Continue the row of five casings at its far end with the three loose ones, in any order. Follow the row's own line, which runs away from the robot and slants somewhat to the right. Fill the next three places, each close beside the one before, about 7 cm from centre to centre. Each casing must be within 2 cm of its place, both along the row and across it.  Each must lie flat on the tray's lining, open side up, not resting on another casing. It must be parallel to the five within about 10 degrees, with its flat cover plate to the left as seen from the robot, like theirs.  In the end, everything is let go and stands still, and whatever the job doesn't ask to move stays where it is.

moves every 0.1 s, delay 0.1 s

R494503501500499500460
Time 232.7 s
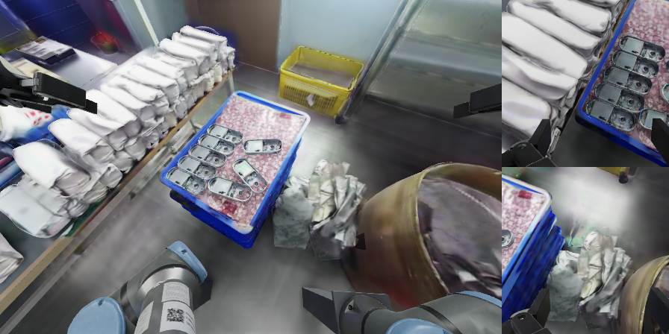C561 R597558309503587550600500493088 L412560318503588547600499496087

R488507503500499500460
R472517506500496500460
R462524509499494500460
R448535511499491500460
R444539512498489500472
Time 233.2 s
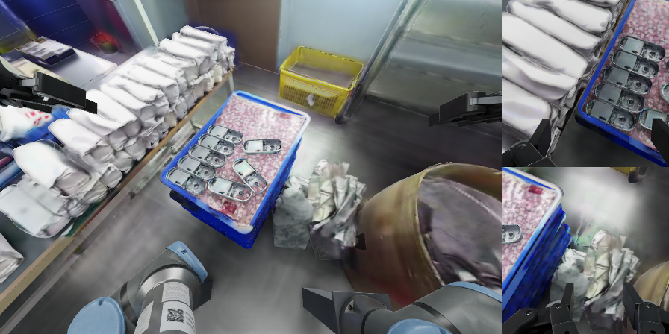C561 R586565311501587549600500498040 L412560318503588547600499496087

R440545511498487500485
R442545511498486500500
R443547510498485500500
R444548510498484499500
R446549510498483499500
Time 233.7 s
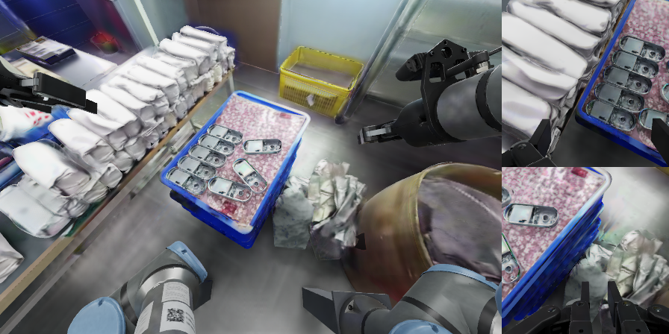C561 R561585316491588546598500519019 L412560318503588547600499496087

R446550509498483499500
R448551509498483500500
R448552508498483499500
R450554509498484499500
R451555509498484499500
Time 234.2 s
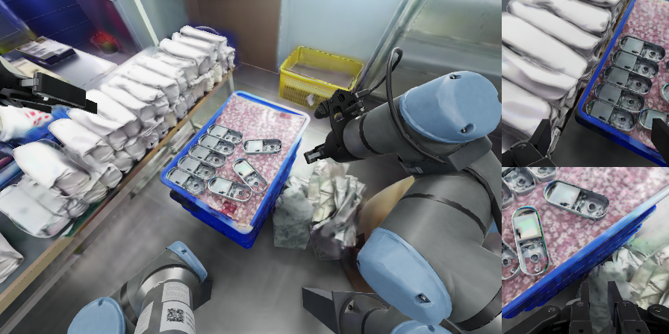C561 R537607320480590540590500544019 L412560318503588547600499496087

R453557509498485499500
R454557509498486499500
R455559510499488499500
R457561512499489499500
R464558512499493499500
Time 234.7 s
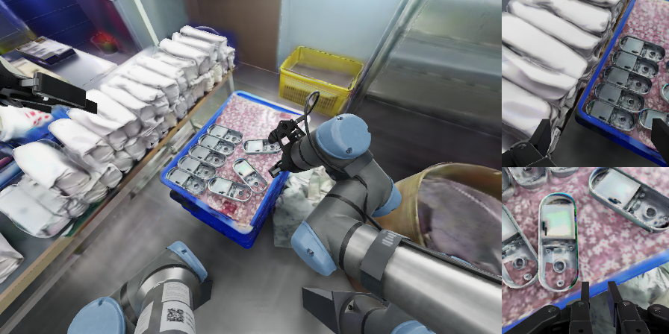C561 R516633325474591533578500562019 L412560318503588547600499496087

R470553512499496499500
R480537509
R487526507
R495511504
R498505502
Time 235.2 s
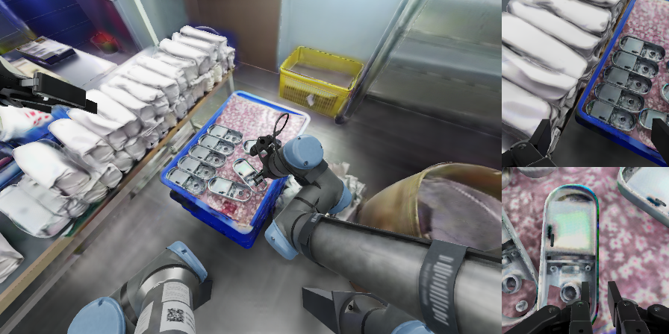C561 R505652329473592530575500566019 L412560318503588547600499496087

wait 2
R499504502500501500500
R499508503501503500500
R498513505501503500500
R497515505
R496515505
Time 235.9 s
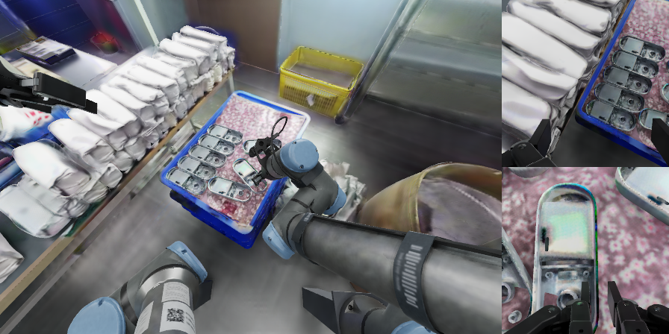C561 R505655330474591532577499564019 L412560318503588547600499496087

R496512504
R498507503
R499503501
hold
hold
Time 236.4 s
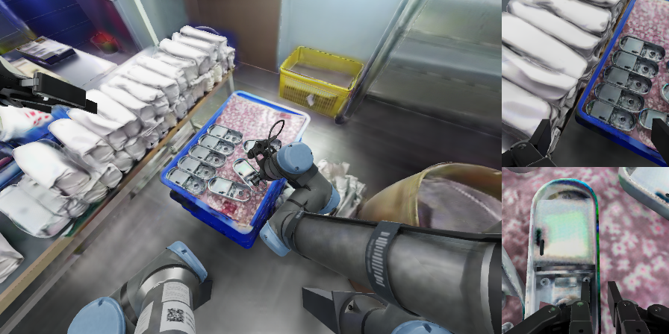C561 R504659332474591532577499564019 L412560318503588547600499496087

hold
R500500500500500500482
R500500500500500500482
R500499500500500500483
hold
R500492500
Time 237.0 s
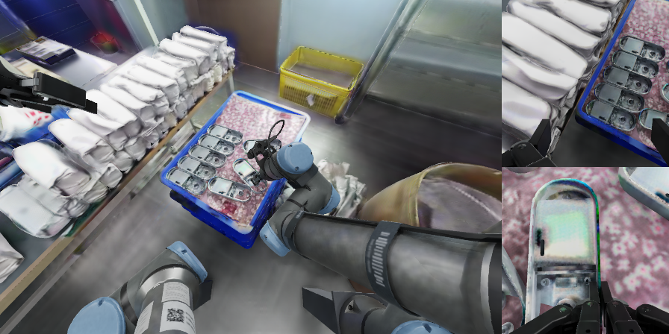C561 R504659332474591532577499564004 L412560318503588547600499496087

R500486500
R500473501
R500467501
R494465521500498501497
R490470541500496501497
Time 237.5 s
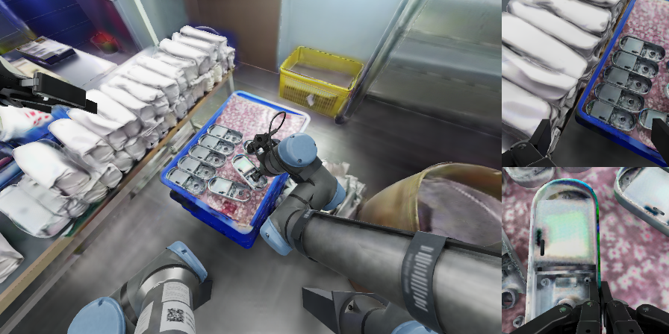C561 R503648333474591532576500564004 L412560318503588547600499496087

R485480562500491500497
R484489567500488500497
R483497570500485500497
R483500570499485500497
R483502569499484500497
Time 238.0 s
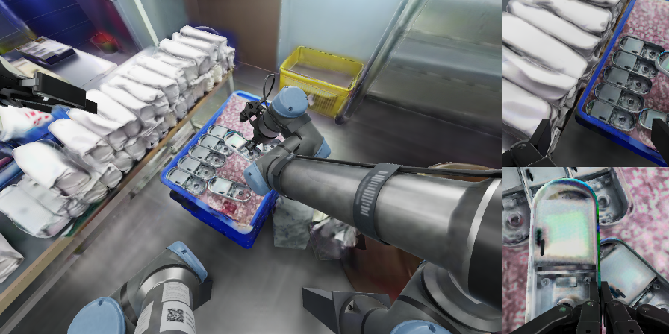C561 R496642359469591527565500576004 L412560318503588547600499496087

R483504569499484500497
R484507569500484500497
R483508569500485500497
R485511565500488500497
R486512559500491500497
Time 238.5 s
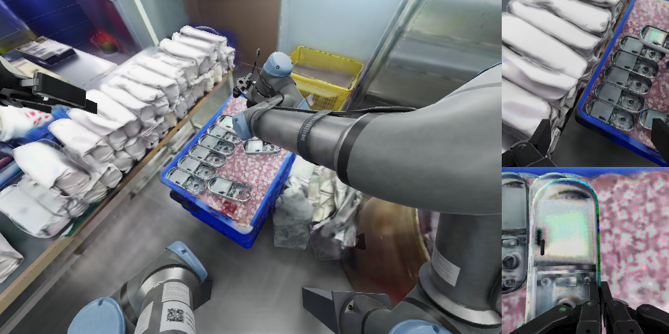C561 R488644391463591518545500589004 L412560318503588547600499496087

R490513542500495500497
R493511528
R498507511
R500503505
hold
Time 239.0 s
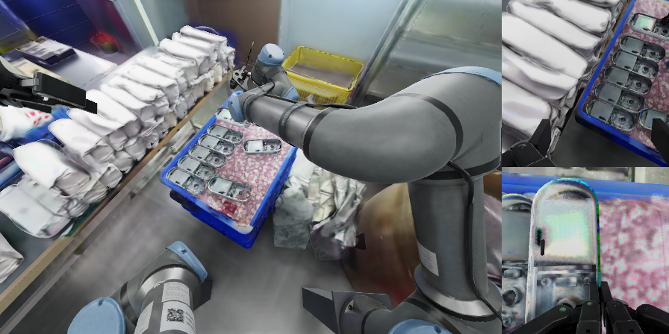C561 R484648406462591516539500592004 L412560318503588547600499496087

hold
R500504500
R499507500
R499516500
R499523499
R499524498
R498519497
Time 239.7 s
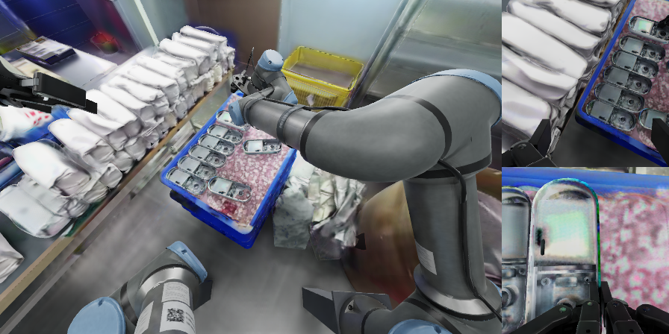C561 R484655406462591516539500592004 L412560318503588547600499496087

R498513497
R498511497
R498507498
R498504498
hold
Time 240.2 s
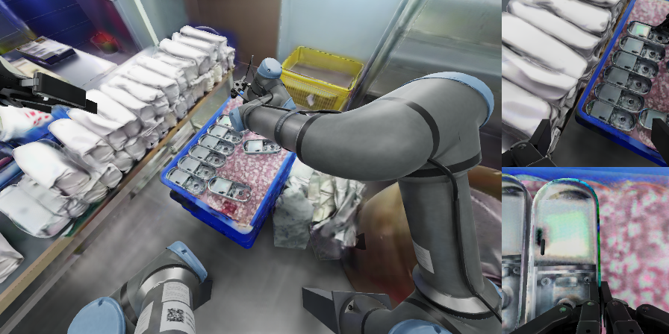C561 R483659405462591516539500592004 L412560318503588547600499496087

hold
hold
R500501501500501499514
R501500501500501499514
R503495500500500500514
R504490498
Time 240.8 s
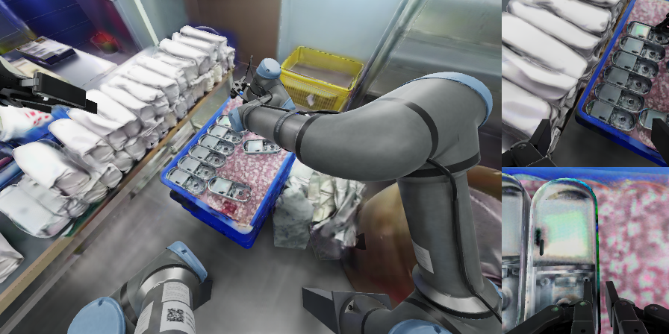C561 R483659405463591516540500592018 L412560318503588547600499496087

R509478489
R513470481
R513471458
R510477442500499500500
R505484427500498499500
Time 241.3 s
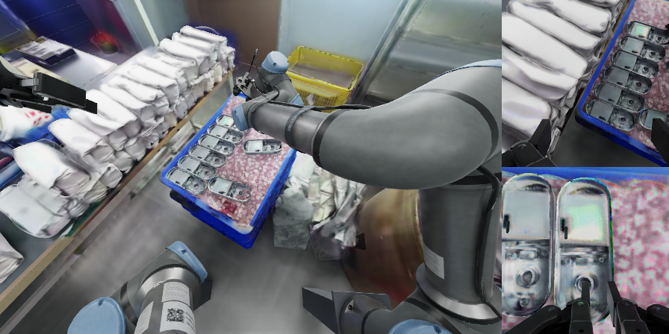C561 R487650395462591516539501592018 L412560318503588547600499496087

R503488426
R501493425500498500500
R500495425500498500500
R499498425500497500500
R498500425501497500500
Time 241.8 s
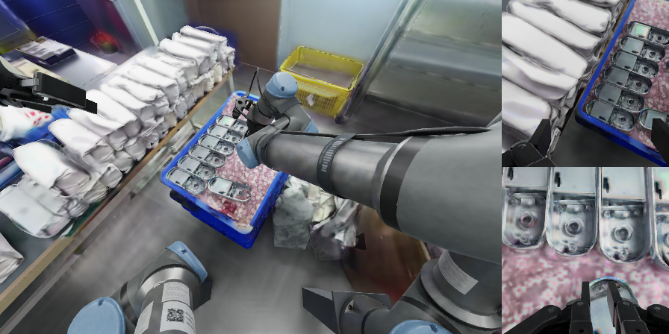C561 R489646361462592514536501593018 L412560318503588547600499496087

R497503426
R496505426500498500500
R495508434
R495511442500498499500
R494512463
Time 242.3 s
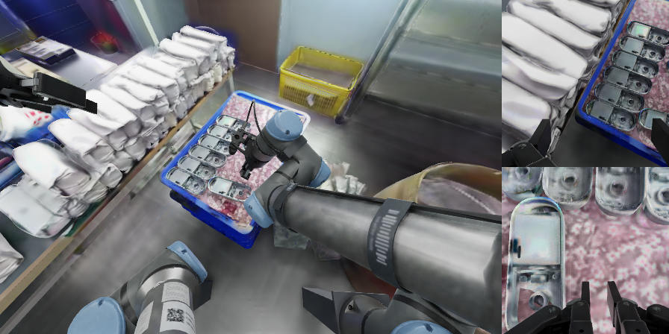C561 R488649329462592513533500594018 L412560318503588547600499496087

R495512478
R496507493
R499504496
hold
hold
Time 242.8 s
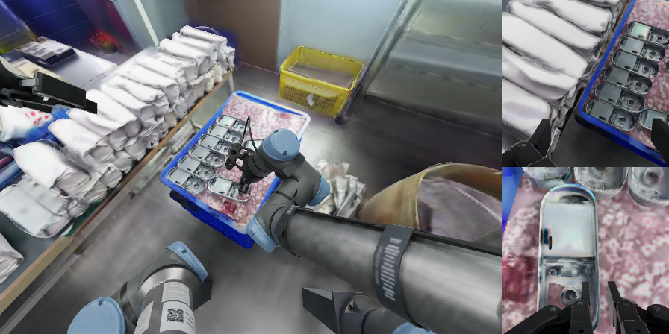C561 R486652321462592513532500595018 L412560318503588547600499496087

hold
R500505502
R499509503500499501500
R496514504
R494515503
R494514503
R494512502
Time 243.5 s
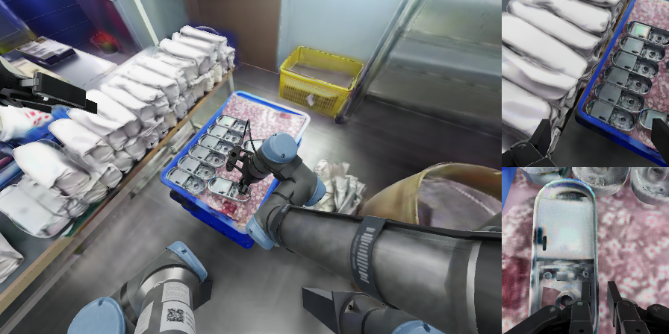C561 R485657322462591513531500595018 L412560318503588547600499496087

R496506502
R498503500
hold
hold
R499499500500500500483
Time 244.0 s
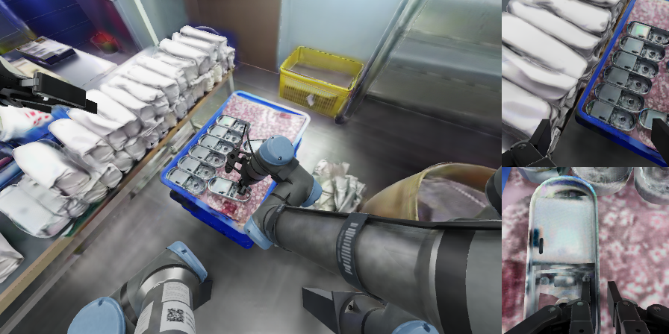C561 R484660322462591513531500595018 L412560318503588547600499496087

R499499500500500500483
R499499500500500500483
hold
R500491501
R500484501
